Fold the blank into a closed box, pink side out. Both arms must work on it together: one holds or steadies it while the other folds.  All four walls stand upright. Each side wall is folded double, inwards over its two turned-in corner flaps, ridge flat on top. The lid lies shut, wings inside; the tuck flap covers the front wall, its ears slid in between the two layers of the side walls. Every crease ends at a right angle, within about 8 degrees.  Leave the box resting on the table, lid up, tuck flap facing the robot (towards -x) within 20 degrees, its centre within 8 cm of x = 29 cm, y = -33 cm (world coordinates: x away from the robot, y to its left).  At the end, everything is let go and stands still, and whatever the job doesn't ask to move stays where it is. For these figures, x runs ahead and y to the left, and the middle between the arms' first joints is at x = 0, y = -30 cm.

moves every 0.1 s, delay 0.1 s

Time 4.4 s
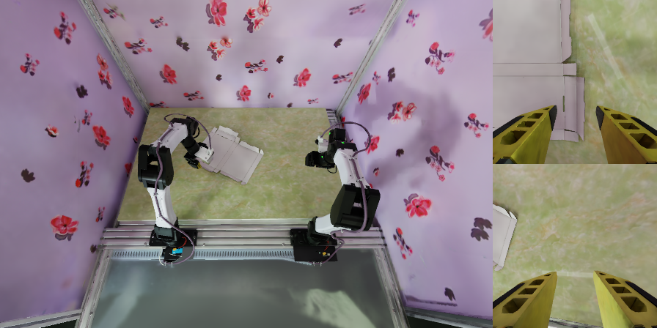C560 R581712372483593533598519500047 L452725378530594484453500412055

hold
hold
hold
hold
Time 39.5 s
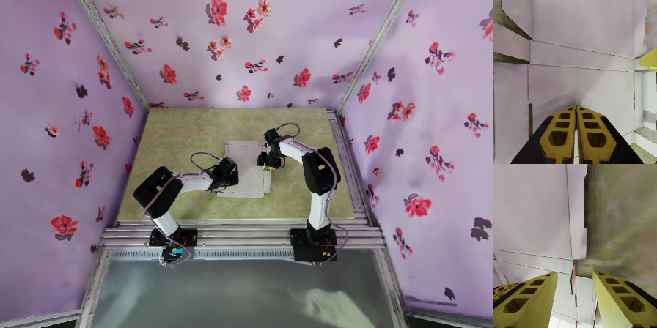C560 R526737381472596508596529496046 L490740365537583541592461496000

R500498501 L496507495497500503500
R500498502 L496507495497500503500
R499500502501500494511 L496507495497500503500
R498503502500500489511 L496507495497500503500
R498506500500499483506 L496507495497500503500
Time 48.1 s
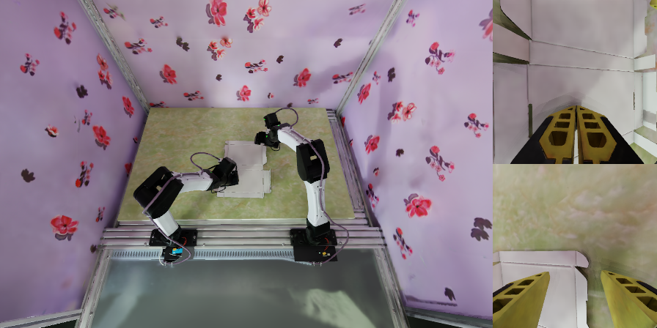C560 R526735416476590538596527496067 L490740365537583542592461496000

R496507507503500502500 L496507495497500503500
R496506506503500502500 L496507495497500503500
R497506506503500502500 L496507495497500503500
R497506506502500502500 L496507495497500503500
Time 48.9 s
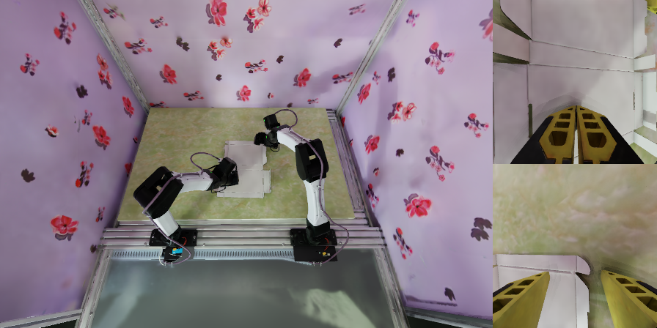C560 R525737418475588540596528497067 L490740365537583542592461496000

L496507495497500503500
L496507495497500503500
L496507495497500503500
R501501499500500500460 L496507495497500503500
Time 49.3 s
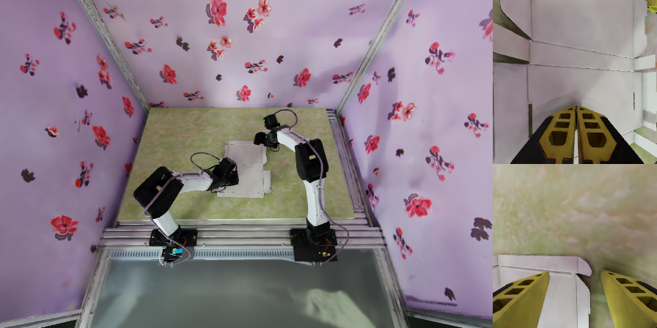C560 R525737418475588540596529497067 L490740365537583542592461496000

R501501499500500500460 L496507495497500503500
R501500500500500500461 L496507495497500503500
R500498501500500500481 L495507495497500503500
R498498500500500500491 L495507495497500503500
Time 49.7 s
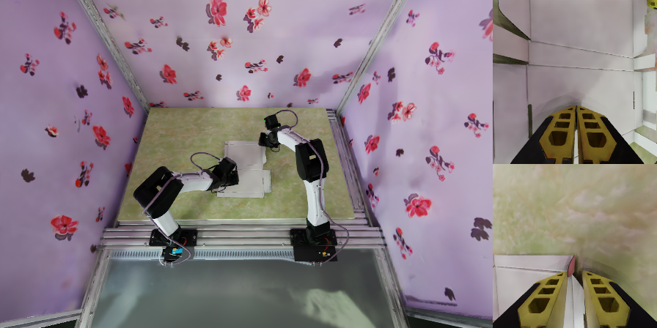C560 R527738418475588540596528496013 L490740365537583542592460496000

R496498500 L496507495497500503500
R497498500 L496507495497500503500
R497498500 L495507495497500503500
R497498500500499500539 L495507495497500503500
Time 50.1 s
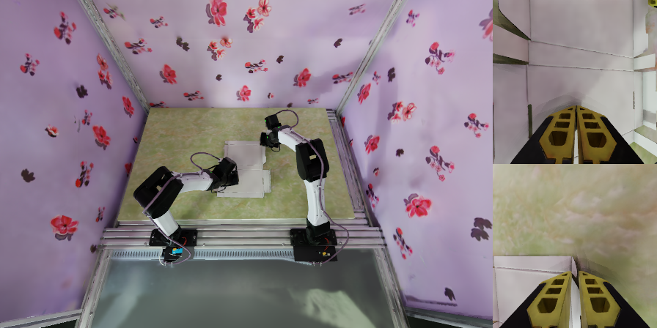C560 R527738418475588540596529496008 L490740365537583542592460496000

R497498500500499500539 L496507495497500503500
R498498500500500500521 L495507495497500503500
R500498501 L495507495497500503500
R502498502 L496507495497500503500
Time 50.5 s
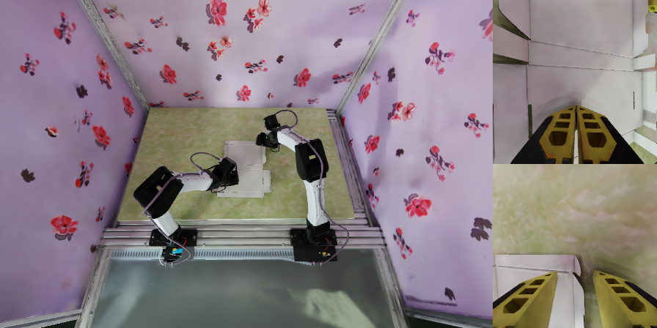C560 R526738418475588540596529497046 L490740365537583542592460496000

R502498501 L496507495497500503500
R502501501500500494510 L495507495497500503500
R502503502499500489510 L495507495497500503500
R502504503500500484505 L496507495497500503500
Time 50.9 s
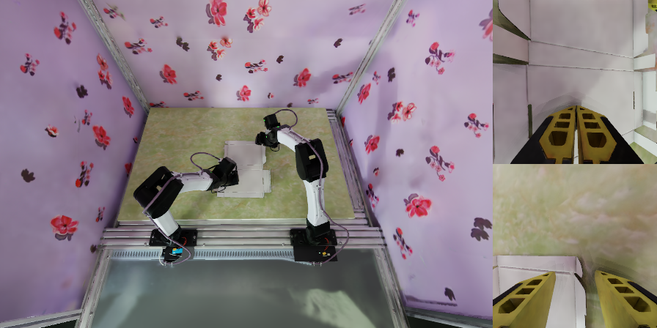C560 R525737419475588540596528497053 L490740365537583542592460496000

R504506502500500480500 L496507495497500503500
R508507499499500477500 L496507495497500503500
R511508500499500475500 L495507495497500503500
R514506499499500480500 L495507495497500503500
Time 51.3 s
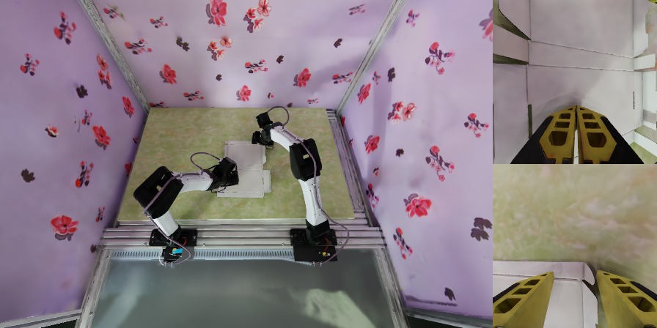C560 R522738421487591540599515498056 L490740365537583542592460496000

R515505497499500485500 L496507495497500503500
R516503495498501490500 L495507495497500503500
R514502498499501492500 L496507495497500503500
R512501499500501494500 L496507495497500503500
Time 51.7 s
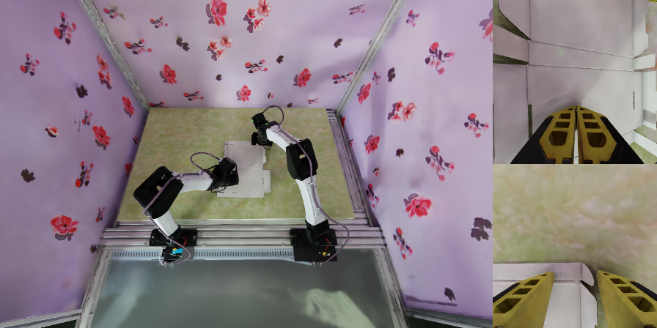C560 R523739421496592539600505498056 L490740365537583542592460496000

R511501500500500494500 L495507495497500503500
R509502499500500495500 L496507495497500503500
R506502499500500497500 L496507495497500503500
R503501499 L495507495497500503500
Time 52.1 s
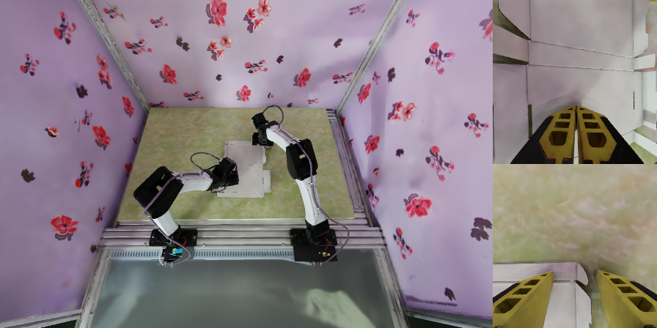C560 R525739421500592539600501498056 L490740365537583542592460496000

R502502499 L496507495497500503500
R501502498 L496507495497500503500
R500502498 L496507495497500503500
R500502498 L496507495497500503500
R500501498 L495507495497500503500
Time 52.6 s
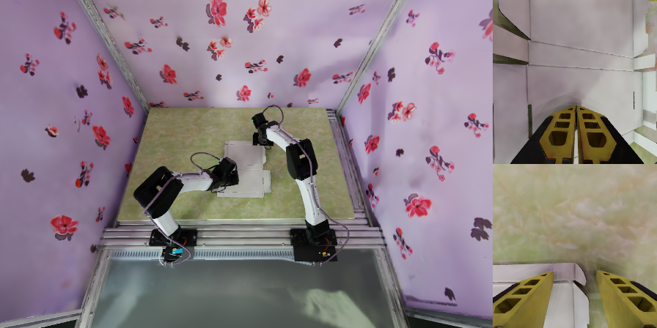C560 R525739421501592540600500498056 L490740365537583542592460496000

L496507495497500503500
L495507495497500503500
L495507495497500503500
R500499500500500500460 L495507495497500503500
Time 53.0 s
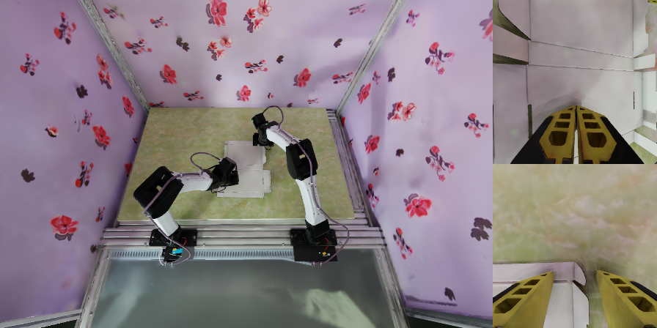C560 R525740420501592539600500498056 L490740365537583542592460496000

R500499500500500500460 L495507495497500503500
R500500499500500500464 L495507495497500503500
R500500499500500500484 L496507495497500503500
L495507495497500503500
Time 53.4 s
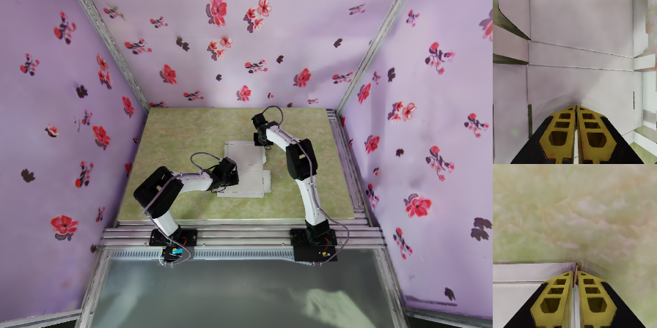C560 R525740420501592540600500498002 L490740365538583542592460496000

L495507495497500503500
L495507495497500503500
L495507495497500503500
L495507495497500503500
L496507495497500503500
L495507495497500503500
L495507495497500503500
L495507495497500503500
L495507495497500503500
L495507495497500503500
L495507495497500503500
R500500499499500501540 L495507495497500503500
R499500499499500501540 L495507494497500503500
R498500499499500501540 L495507495497500503500
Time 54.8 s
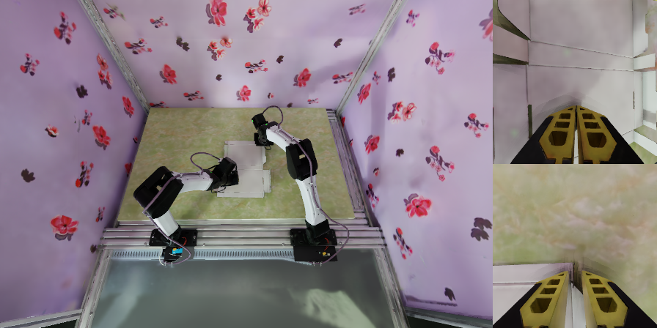C560 R526740421502591540600499498027 L490740365538583542592460496000

R496500498499499501516 L495507494497500503500
R497500498499499502508 L496507495497500503500
R495500498 L495507495497500503500
R495500497 L495507495497500503500
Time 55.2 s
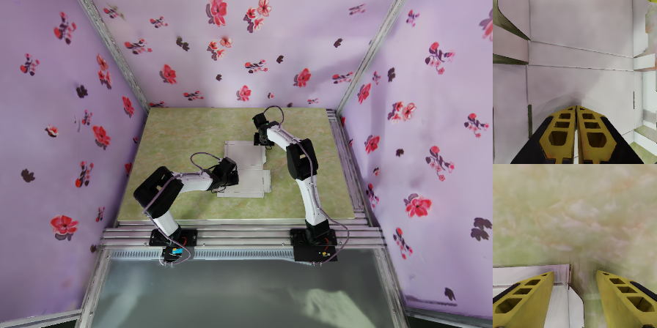C560 R527740421503591540600498497055 L490740365538583542592460496000

R496500498 L495507495497500503500
R496495496 L495507495497500503500
R496490494 L495507495497500503500
R496480489 L495507495497500503500
R496469485 L495507495497500503500
R497454481 L495507495497500503500
R497440481 L495507494497500503500
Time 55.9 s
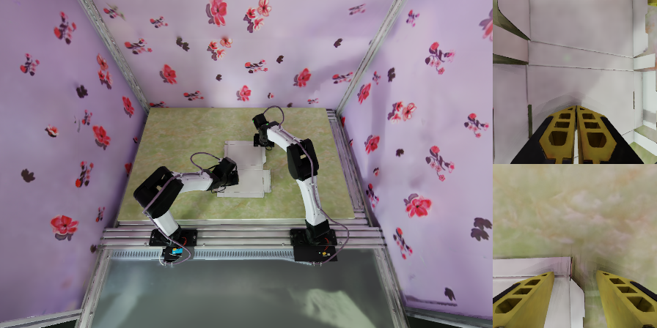C560 R526739417501593537600499499055 L490740365538583542592460496000

R498444488503501501500 L495507495497500503500
R500456494504502501500 L495507495497500503500
R500472487499502506511 L495507495497500503500
R499478478494502512511 L495507495497500503500
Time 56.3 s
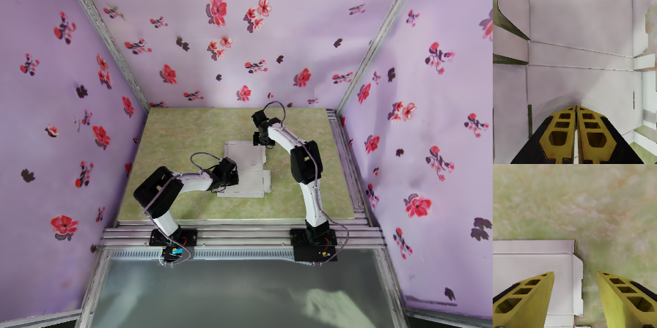C560 R525729412501593536600499501057 L490740365538583542592460496000

R498478469491501517506 L495507495497500503500
R496477466490501520500 L495507495497500503500
R498478466489502522500 L495507495497500503500
R498480467488502522500 L495507495497500503500
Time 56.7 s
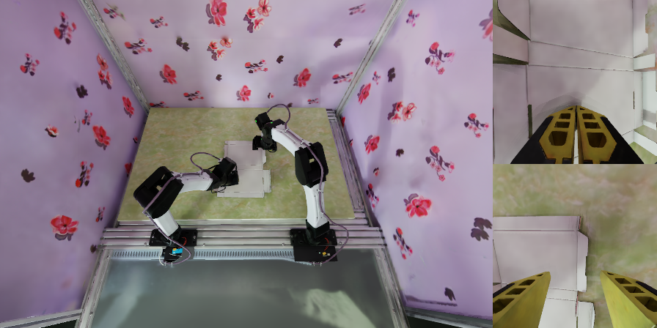C560 R524728401488596524599512502065 L490740365538583542592460496000

R497493479493502517500 L495507495497500503500
R495503491497502511500 L495507495497500503500
R495503500501502507500 L495507495497500503500
R495502510505503506500 L495507495497500503500
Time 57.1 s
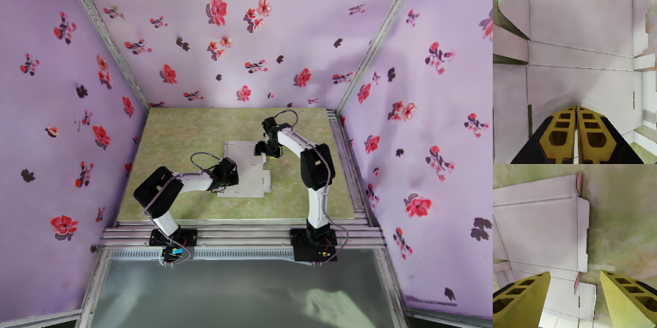C560 R525730391476596511597524500065 L490740365538583542592460496000

R495502514506503505500 L495507495497500503500
R496504514506503504500 L495507495497500503500
R497503515506503503500 L495507495497500503500
R497504514505503503500 L495507495497500503500
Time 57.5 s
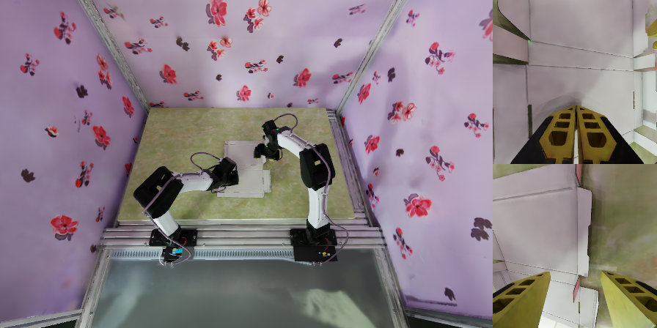C560 R524734391474596511596526500065 L490740365538583542592460496000

R497504514505503503500 L495507495497500503500
R498506513504503502500 L495507495497500503500
R498507512503503502500 L495507495497500503500
R498508512503503502500 L495507495497500503500
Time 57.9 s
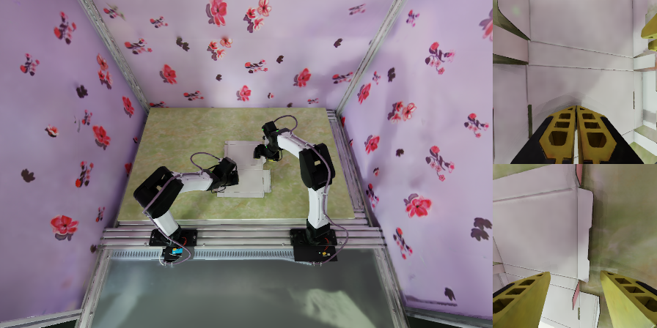C560 R524735391473595513596527501065 L490740365538583542592460496000

R499509511503503502500 L495507495497500503500
R499508510502503502500 L495507495497500503500
R499506510502503501500 L495507494497500503500
R499503511502503501500 L495507495497500503500
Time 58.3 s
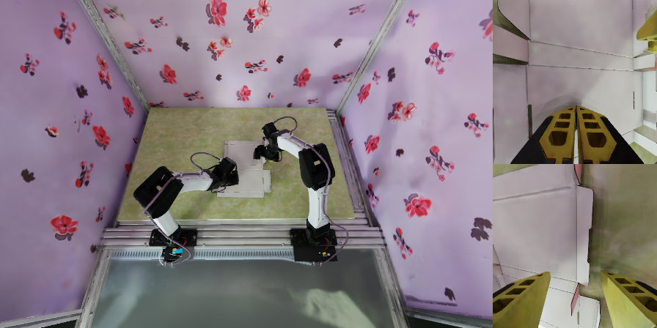C560 R524737391473595514596527501065 L490740365538583542592460496000

R499503511502503501500 L495507495497500503500
R499503511502503501500 L495507495497500503500
R499503511502503501500 L495507495497500503500
R499501510502503501500 L495507494497500503500
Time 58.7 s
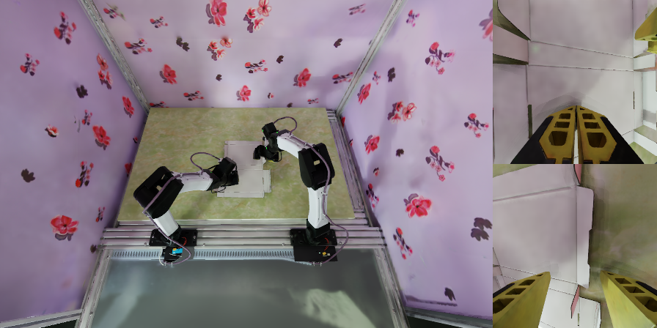C560 R524737392473595514596528500065 L490740365538583542592460496000

R500499509502502501500 L495507495497500503500
R500499508 L495507495497500503500
R500499507 L495507495497500503500
R500500505 L495507495497500503500
